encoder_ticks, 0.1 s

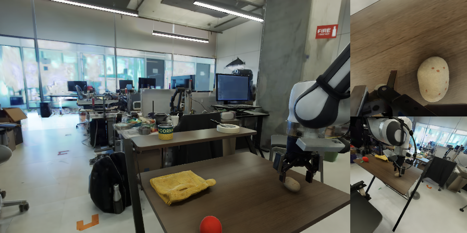R joints -15 49 5 -104 -9 152 19, 612 -101 30, -3 1 -100, 38 92 0, 90. Camera 262 514 355, 90 -40 -17, -40 -92 2
1881,2607,2099,864,1946,3774,2260,90

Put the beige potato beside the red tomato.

1891,2636,2091,893,1948,3792,2279,50
